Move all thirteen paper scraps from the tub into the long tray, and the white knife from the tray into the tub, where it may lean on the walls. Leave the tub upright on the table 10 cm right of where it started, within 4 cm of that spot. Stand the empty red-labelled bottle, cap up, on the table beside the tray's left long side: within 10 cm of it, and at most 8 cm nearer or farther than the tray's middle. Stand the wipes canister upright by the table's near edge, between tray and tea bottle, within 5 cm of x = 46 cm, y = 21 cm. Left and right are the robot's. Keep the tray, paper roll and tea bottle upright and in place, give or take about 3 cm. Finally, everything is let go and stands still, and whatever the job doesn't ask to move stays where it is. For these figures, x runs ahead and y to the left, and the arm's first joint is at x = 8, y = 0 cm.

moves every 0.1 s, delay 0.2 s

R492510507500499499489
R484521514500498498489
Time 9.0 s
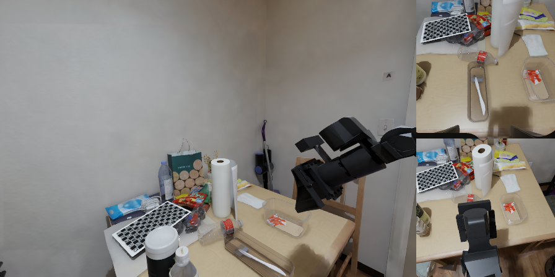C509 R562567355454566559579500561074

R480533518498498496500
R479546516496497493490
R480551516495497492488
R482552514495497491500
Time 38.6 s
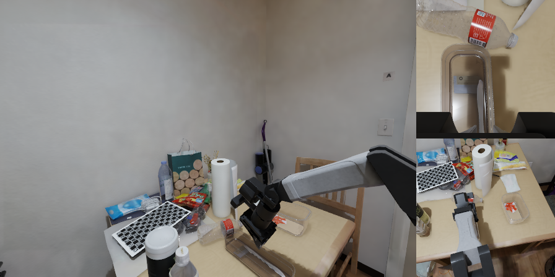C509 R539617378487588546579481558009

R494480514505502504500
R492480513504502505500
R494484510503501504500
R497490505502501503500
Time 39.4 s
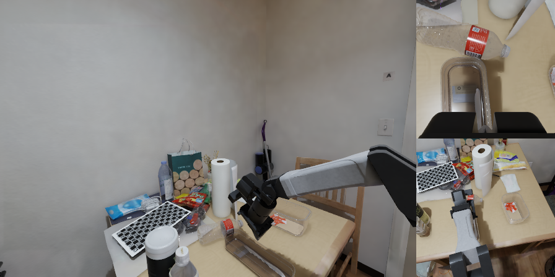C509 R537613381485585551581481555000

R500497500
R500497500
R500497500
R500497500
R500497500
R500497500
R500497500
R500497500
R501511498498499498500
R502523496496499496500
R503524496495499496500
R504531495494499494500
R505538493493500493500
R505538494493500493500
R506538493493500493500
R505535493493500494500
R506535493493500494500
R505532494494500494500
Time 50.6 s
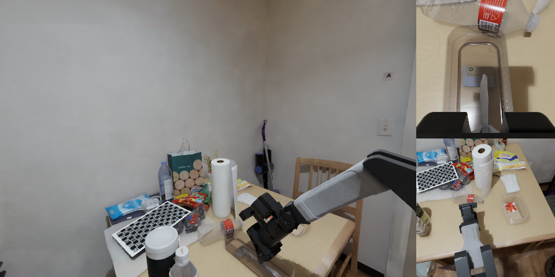C509 R538629373467584543579499561008

R499503496
R498503496
R498503495498498501492
R498503495498498501493
R498503496498498501492
R498503496
R498503496
R498503496
R498503496
R498503496498498501493
R498503496498498501493
R498503495498498501493
R498503496498498501493
R497496497499498502493
R496489499500498503492
R494483500502498504492
R493476501503498505493
R493477501503498505493
R494477501503498505492
R494477501503498505493
R494477501503498505493
R494477501503498505493
R494477501503498505493
R494478501503498505493
R494480502503499505493
R496487501501499503493
R498496500
hold
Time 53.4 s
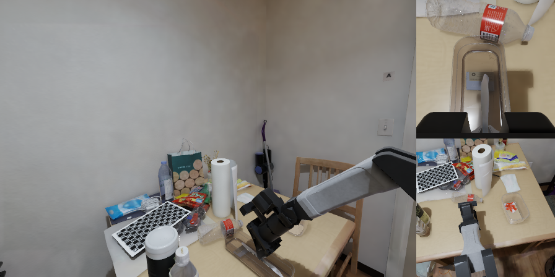C509 R537623374464581546579501562008

hold
hold
hold
R498477503505500504493
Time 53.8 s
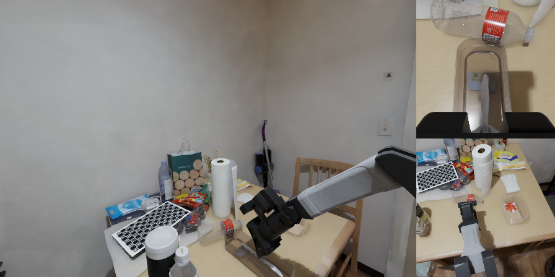C509 R537623374463582545578501562008

R496454505509500508493
R495434507513500511493
R495426508514500512493
R508451516510499507493
R519477525506498501493
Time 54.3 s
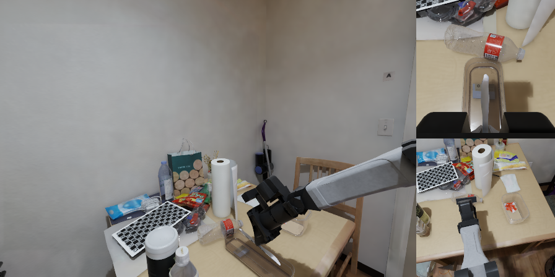C509 R535605376455572554578502562008

R524494529504499498493
R526497533504498496493
R524499534504496496493
R522501533503495496493
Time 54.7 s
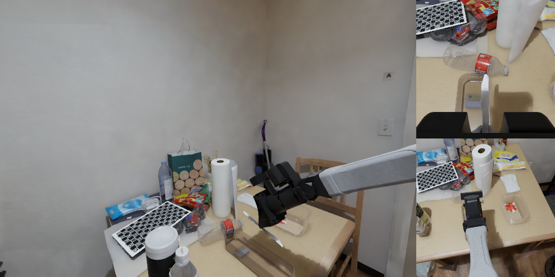C509 R542600382454568557578501562008

R525509533502495495493
R526513533501495494493
R522513529501495494493
R515525520498496494493
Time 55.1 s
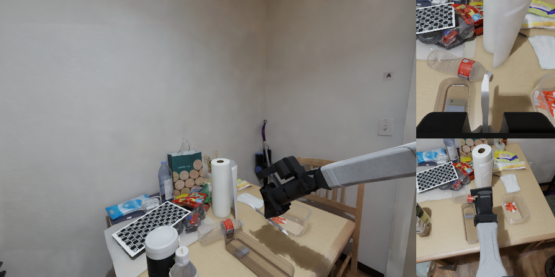C509 R551599392455568558577497564008

R508537511494497494493
R504537506493497495493
R504542503492498495493
R504542503493499495493
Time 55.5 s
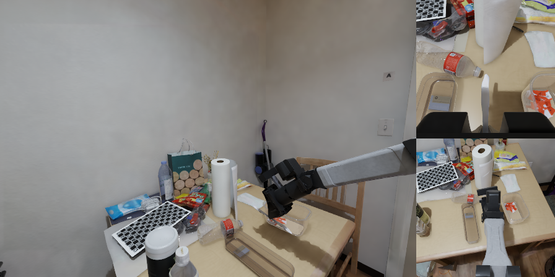C509 R554607396457573553575495566008

R504536504494500496493
R504536503494500496493
R503532503495500497493
R503529504495500497493
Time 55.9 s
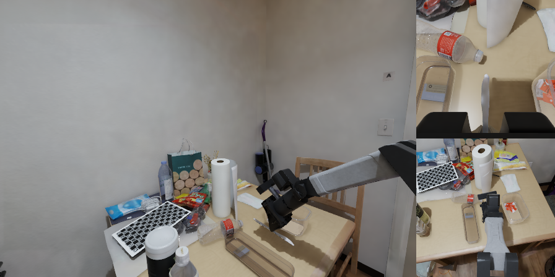C509 R555617394460578547574497567008

R503527504496500497493
R503524504497500498493
R503521504497500498493
R503516505
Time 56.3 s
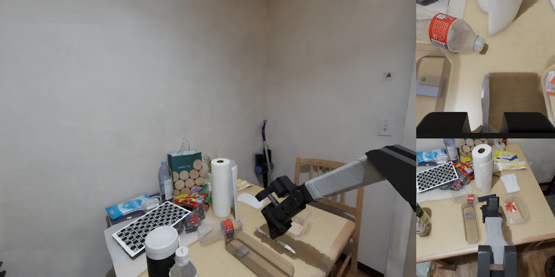C509 R556624393462582543574499567008

R503516504
R503516505498500498493
R504517504498501498493
R504520503497501498493
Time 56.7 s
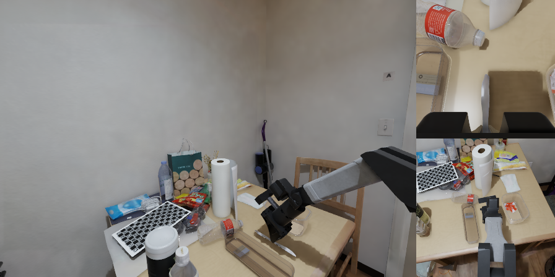C509 R556626393462582542574500568008

R504519503497500498493
R504516504498500498493
R504513504
R503510505
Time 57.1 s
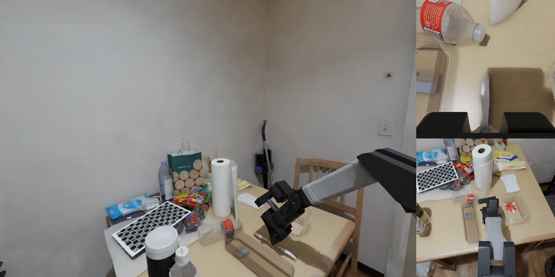C509 R556629392463584540574500568008

R503510505
R503510505
R503510505
R503508505
R502504504
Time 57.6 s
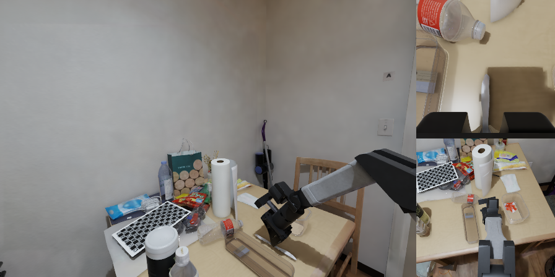C509 R556630392463584539574500568008

R500500504
R500500502
hold
hold
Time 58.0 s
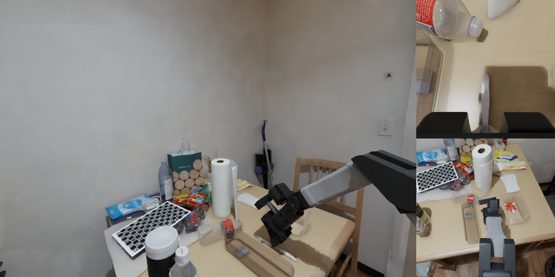C509 R557631393464584540574500568008

hold
R501500500500501500520
R501499500500501500520
R501496500500501500517
R501494500
R499481504503501501500
